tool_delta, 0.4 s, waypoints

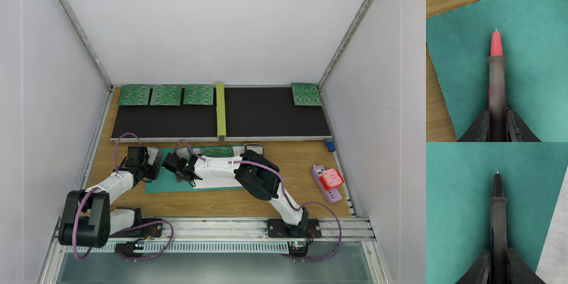R -120 932 410, -17 87 47, 93 -2 37, 12. L -260 932 422, 15 84 52, 96 0 -28, 12. Camera 950, 0 86 51, 100 0 0

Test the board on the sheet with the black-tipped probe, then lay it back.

R515526424507479515488 L490516453495474490488
